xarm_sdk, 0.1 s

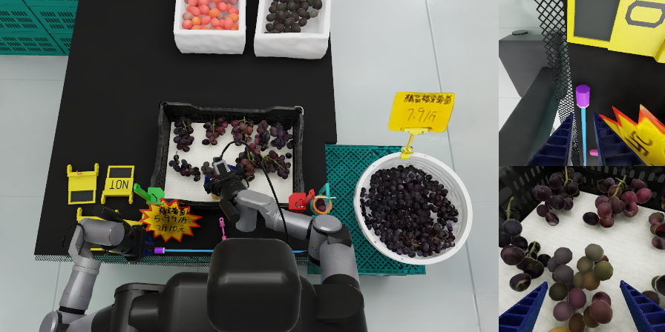R 468 94 64, 67 42 -61, 47 -88 -8, 88. L 183 318 68, -8 -25 -96, 100 0 -8, 26. Camera 79 -8 1394, 29 -1 -96, 1 -100 2
right.set_servo_cartesian([467.6, 94.1, 64.2, -172.5, -51.9, 22.4])
right.set_gripper_position(724)
left.set_servo_cartesian([183.3, 318.2, 67.6, -175.2, 14.5, 91.0])
left.set_gripper_position(215)

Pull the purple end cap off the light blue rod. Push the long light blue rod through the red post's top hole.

right.set_servo_cartesian([435.4, 79.4, 93.3, -170.4, -51.8, 21.7])
right.set_gripper_position(730)
left.set_servo_cartesian([183.4, 318.3, 67.7, -175.1, 14.5, 91.1])
left.set_gripper_position(221)
